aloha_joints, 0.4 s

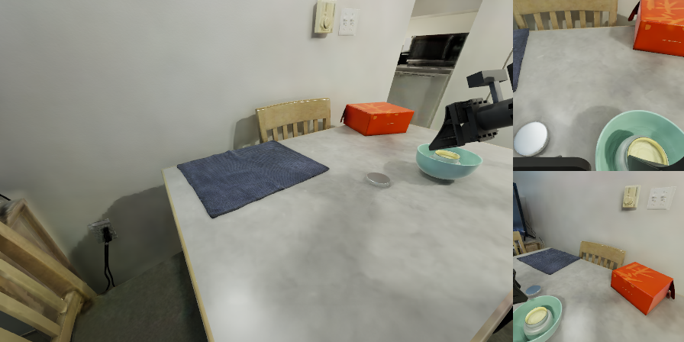R joints -7 84 45 5 -1 1, 397 -47 118, 83 -9 -55, -12 -99 -1, 74. Camera 183 636 351, 76 -40 -51, -48 -88 -3
[-0.125, 1.460, 0.786, 0.095, -0.013, 0.010, 1.00]

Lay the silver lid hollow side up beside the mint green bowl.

[0.035, 1.483, 0.598, 0.516, -0.011, 0.012, 1.00]
